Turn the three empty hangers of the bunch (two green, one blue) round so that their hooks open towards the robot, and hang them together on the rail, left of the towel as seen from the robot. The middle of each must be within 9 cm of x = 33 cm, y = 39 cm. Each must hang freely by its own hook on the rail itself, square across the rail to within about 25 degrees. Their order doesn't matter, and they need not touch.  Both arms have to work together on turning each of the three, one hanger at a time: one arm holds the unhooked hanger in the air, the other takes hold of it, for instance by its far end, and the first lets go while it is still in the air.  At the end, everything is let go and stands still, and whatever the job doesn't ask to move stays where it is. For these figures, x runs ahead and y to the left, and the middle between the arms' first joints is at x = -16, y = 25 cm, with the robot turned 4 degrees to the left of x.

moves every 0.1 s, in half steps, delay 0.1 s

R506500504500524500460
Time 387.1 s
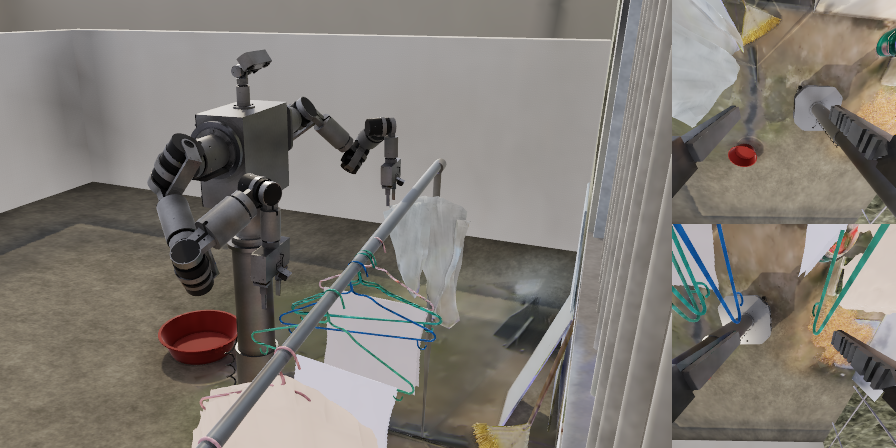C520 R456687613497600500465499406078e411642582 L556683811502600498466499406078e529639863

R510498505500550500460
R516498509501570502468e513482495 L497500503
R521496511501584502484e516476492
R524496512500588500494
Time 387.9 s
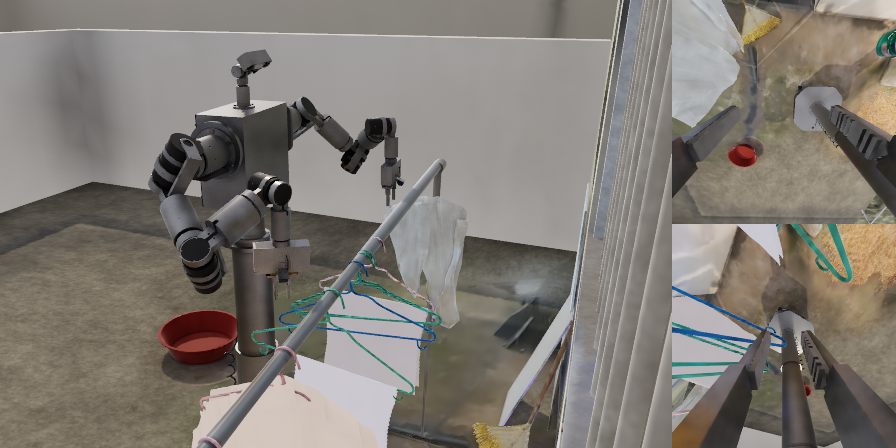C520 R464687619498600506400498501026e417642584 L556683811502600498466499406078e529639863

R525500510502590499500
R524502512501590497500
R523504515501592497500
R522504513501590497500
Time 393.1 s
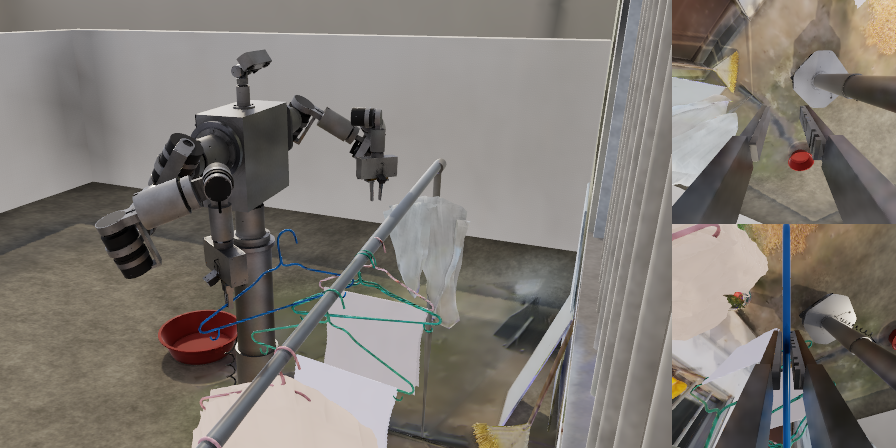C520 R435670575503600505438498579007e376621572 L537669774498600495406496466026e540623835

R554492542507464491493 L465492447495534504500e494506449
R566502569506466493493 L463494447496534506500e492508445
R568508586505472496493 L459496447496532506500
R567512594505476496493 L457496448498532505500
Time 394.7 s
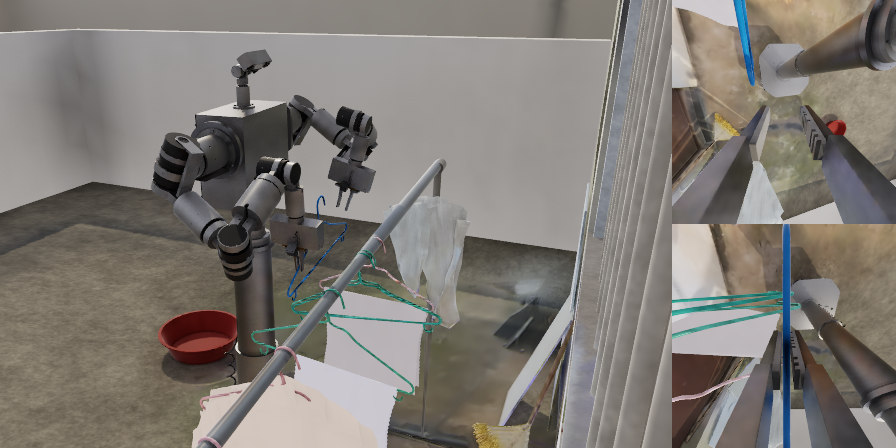C520 R474680654503599513407498538007e439637598 L506665741474597501412476541026e529621798

R514498578496494500493e555506573 L502504499
R509498559496494500493 L503502501
R505496541
R503496520
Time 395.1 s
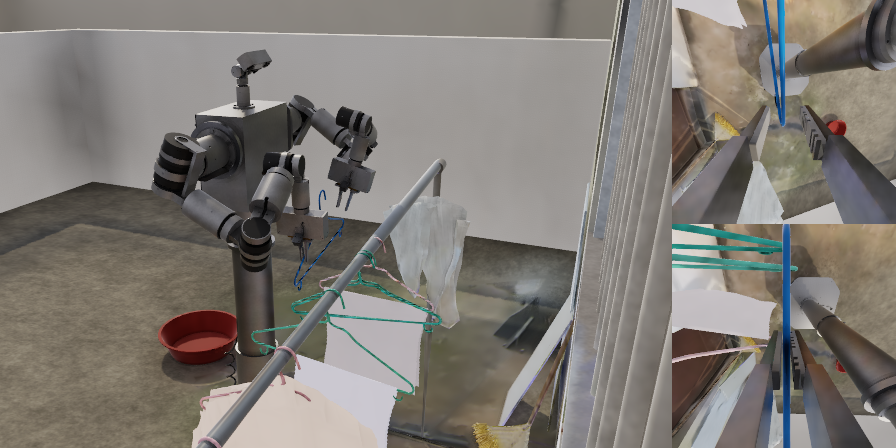C520 R476679667503599511406499534007e449637609 L506665741474597501412476541026e529621798

R500500506
hold
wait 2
L492524501501498502500
L484548504
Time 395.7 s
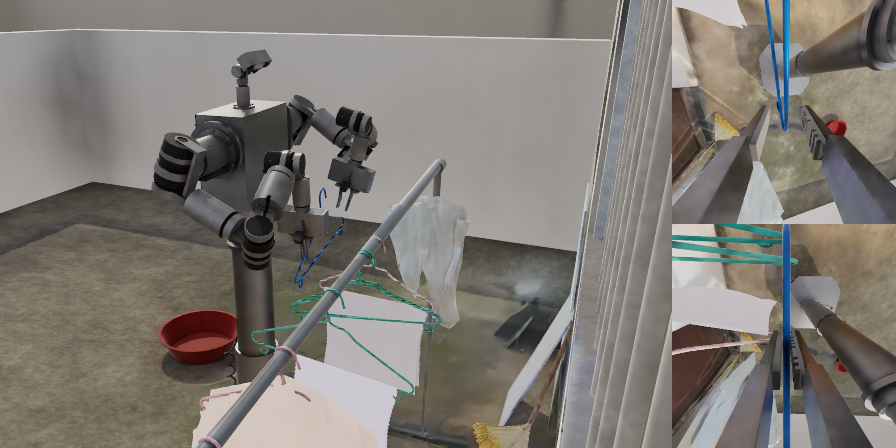C520 R476679668503599511406499534007e450637610 L505667741474596501412476540026e529622798

L485550506503498501500
L486542503
L492522501502500499474
L496506501500500500474
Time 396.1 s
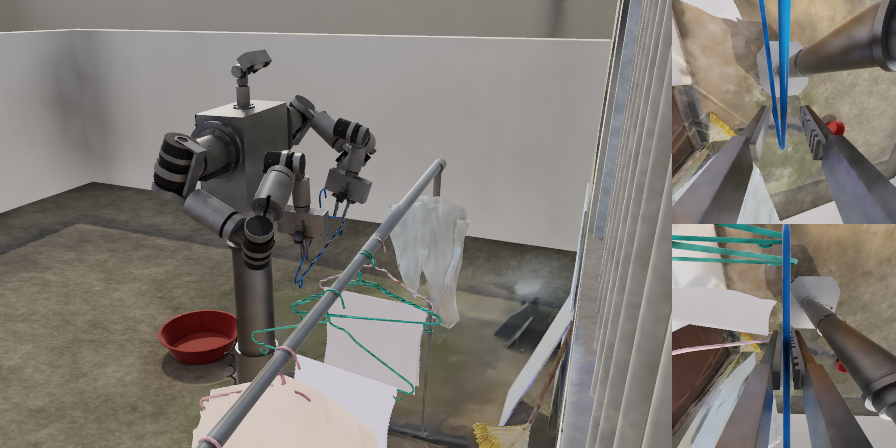C520 R476679668503599511406499534007e450637610 L503676742473596502412475539007e528627799

L500500500500500500494
L500500500500500500494
L500500500500500500494
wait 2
R502500499498500501519
R500500500498500501519
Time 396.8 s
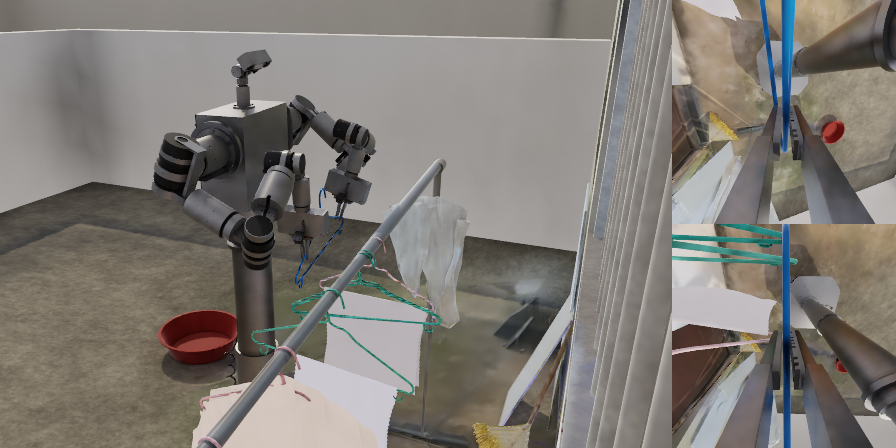C520 R477679668503599510406499534018e450637610 L503676742473596502412475539007e528628799

R500500500500500500508
hold
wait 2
R494488485506506500500
R489474470512514498500
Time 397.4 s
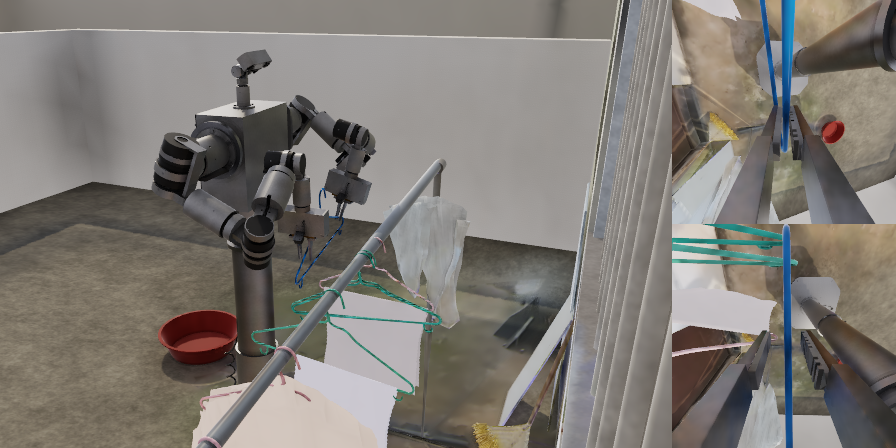C520 R476678667504599512407499536026e448637608 L503676742473596502412475539007e529628800

R492480460512524498500 L512492515496494501494
R499490458510530498500 L524482530494488502494
R506500464506532500500 L536474551493482503494
R510506469503534501500 L543466563490480502494
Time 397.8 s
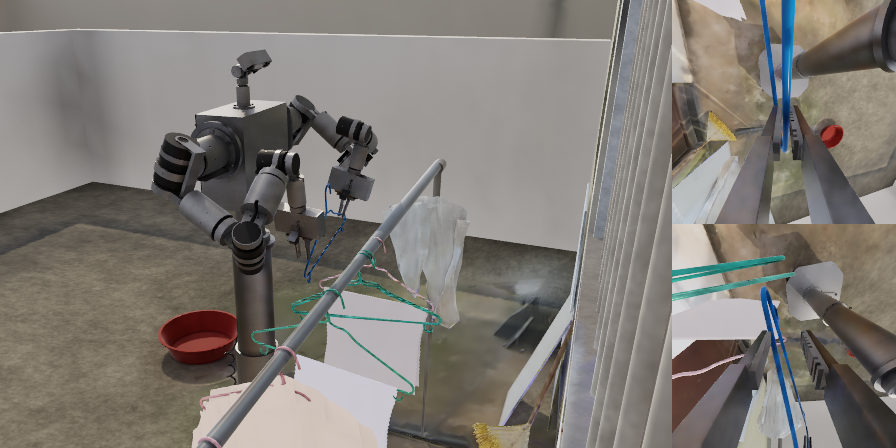C520 R476675658508598518416497554026e443638601 L507672748472596495409475533007e532629809

R510508471501534502500 L550468577489472500494
R511510472501532502500 L554472589489464500494
R511512477499532503500 L542508568498462501494
R508514480497534503500 L530544540507462502494e502514563
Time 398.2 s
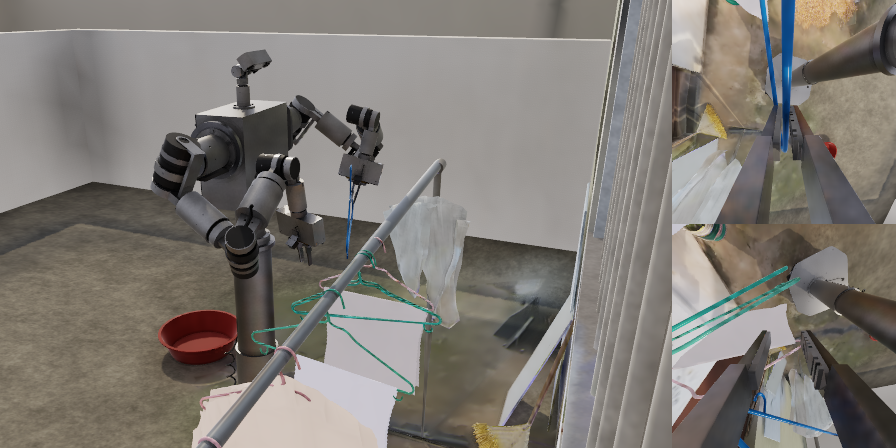C520 R478677653511598516432496574026e439640599 L517668764475595484403476510007e536632827

R508514482496534501500 L509580512511462502494e488536532
R508516482496532501500 L493602494513462501494
R504516483497532503500 L479612484510462503494
R504516483497534503500 L474612482507462502494
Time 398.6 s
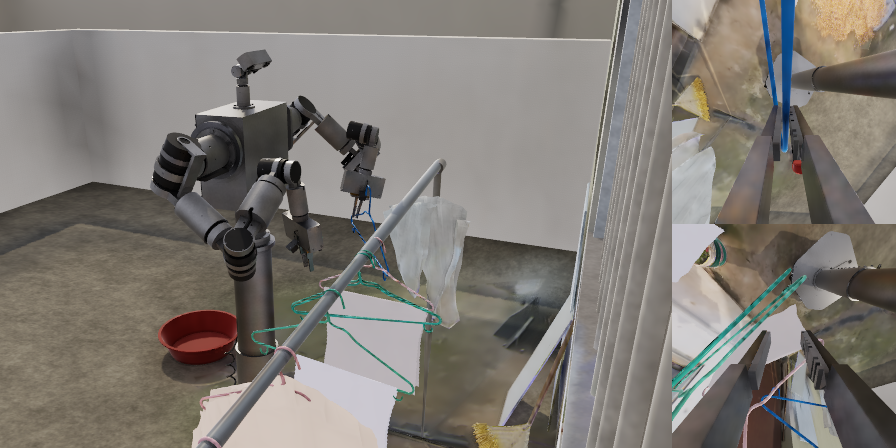C520 R480680649512599510453497588026e438642599 L517688764478596484405475480007e531643833

R505518485496534501500 L478602481506462500494e433596487
R506518487498532501500 L483590478504460500494e425594481
R504518488499532503500 L498566477505462502494
R502518489499534503500e499500498 L514546474505466502494
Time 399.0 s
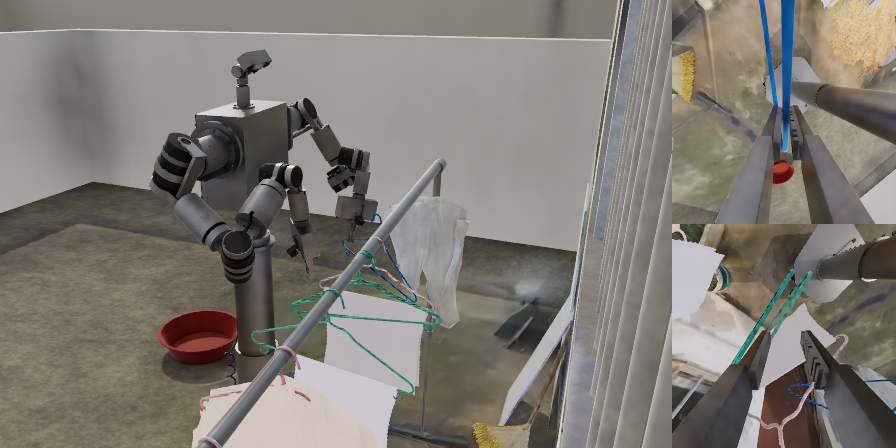C520 R481684646513599505478498598026e437643600 L514707760482597483415476452007e521658830

R505518490499532503500e499498496 L526524473505470502494e472522466
R504518488499532503500 L531508475506474504494e476516460
R502518489499534503500 L536494476504476505494
R502518489499534503500 L540484475501476504494
